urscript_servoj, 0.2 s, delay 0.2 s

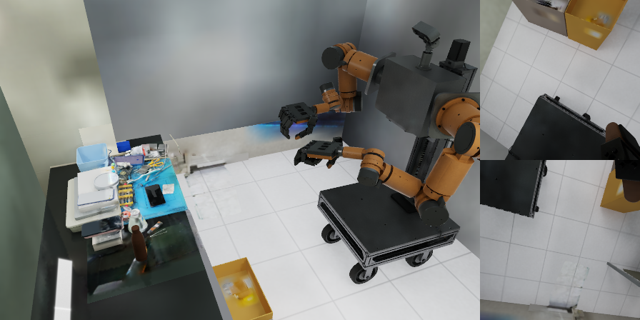R joints 95 -111 65 114 111 45 32, 552 -240 139, 16 7 -99, -88 46 -11, 34, tips -96 -77 145, -93 -110 148, -69 -127 146, -37 -91 42, -19 -109 35. L joints -102 -94 -85 105 -36 -44 -145, 526 25 121, -19 -1 -98, 94 -29 -18, 117, tips -95 58 161, -152 180 143, -129 203 139, -37 90 43, -18 109 36. Torso joints 448. Base. Head -15 42. Camera 1328 1243 1119, -26 -78 -56, -95 31 0
servoj([1.6603, -1.9451, 1.1288, 1.9981, 1.9331, 0.7830, 0.5625]) # right
rq_move(197) # right
set_thumb([-0.096, -0.077, 0.145]) # right
set_index([-0.093, -0.110, 0.148]) # right
set_middle([-0.069, -0.127, 0.146]) # right
set_ring([-0.037, -0.091, 0.042]) # right
set_little([-0.019, -0.109, 0.035]) # right
servoj([-1.7802, -1.6464, -1.4842, 1.8359, -0.6201, -0.7604, -2.5357]) # left
rq_move(58) # left
set_thumb([-0.095, 0.058, 0.161]) # left
set_index([-0.152, 0.180, 0.143]) # left
set_middle([-0.129, 0.203, 0.139]) # left
set_ring([-0.037, 0.090, 0.043]) # left
set_little([-0.018, 0.109, 0.036]) # left
set_torso([0.448])
set_base([0.000, 0.000, 0.0000])
set_head([-0.2603, 0.7312])

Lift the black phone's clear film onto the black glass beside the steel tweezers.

rq_move(198) # right
set_thumb([-0.096, -0.077, 0.146]) # right
set_index([-0.093, -0.111, 0.148]) # right
set_ring([-0.038, -0.091, 0.042]) # right
rq_move(59) # left
set_thumb([-0.095, 0.057, 0.161]) # left
set_index([-0.151, 0.180, 0.143]) # left
set_ring([-0.037, 0.091, 0.043]) # left
set_base([0.014, -0.009, 0.0103])
